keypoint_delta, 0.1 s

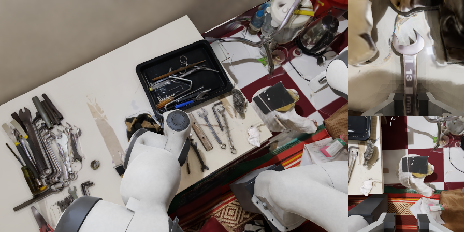R 487 717 339, 0 100 -1, 89 0 45, 23. L 10 991 205, -1 100 -1, -26 1 97, 13. Camera 1015, 0 95 30, 100 0 0

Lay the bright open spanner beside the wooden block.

R500500500496500498504500502 L501505503506500488500500513
